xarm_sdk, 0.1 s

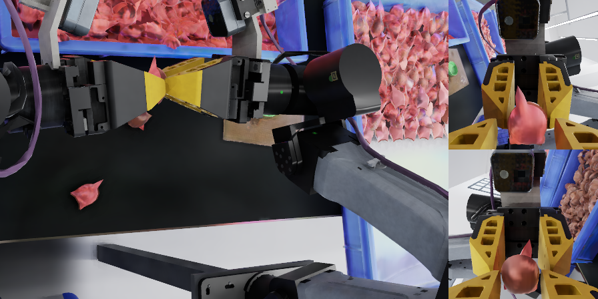R 265 -10 212, -1 100 0, 26 0 -97, 24. L 262 15 211, 16 -99 4, -24 0 97, 36. Camera 158 209 708, 7 -49 -87, -4 -87 49
right.set_servo_cartesian([265.4, -9.5, 212.1, -90.2, -15.0, 0.6])
right.set_gripper_position(218)
left.set_servo_cartesian([262.5, 15.3, 210.6, 87.8, -14.0, 9.9])
left.set_gripper_position(327)

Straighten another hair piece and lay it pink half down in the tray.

right.set_servo_cartesian([263.2, -45.2, 208.7, -90.7, -14.0, -7.9])
right.set_gripper_position(176)
left.set_servo_cartesian([254.2, 39.6, 199.6, 90.1, -14.0, 16.5])
left.set_gripper_position(337)
